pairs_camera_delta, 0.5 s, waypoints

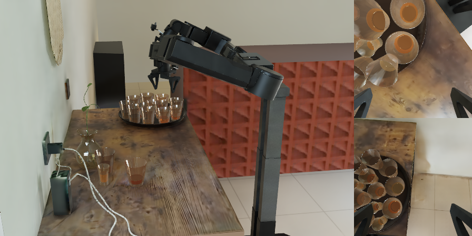R -111 -362 2241, -62 77 12, -23 -33 91, 98. L -59 -138 1968, 2 93 38, 81 20 -54, 99. Camera 737, 0 -94 -34

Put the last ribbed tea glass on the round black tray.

R: position x=+0 y=+0 z=+0 grip=+1 | L: position x=+13 y=-16 z=-94 rotation rx=-1.6 ry=+0.2 rz=+0.9 grip=+1
